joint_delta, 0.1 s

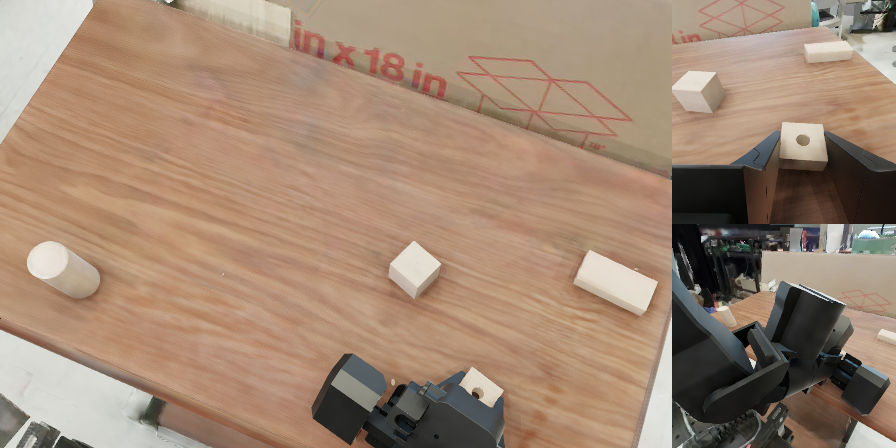R joints -24 118 40 49 -14 -4, 436 -151 17, 88 -13 -46, -17 -98 -5, 26. Camera 248 -123 667, 39 18 -91, 42 -91 0

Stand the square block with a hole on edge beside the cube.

R498415514359482628493
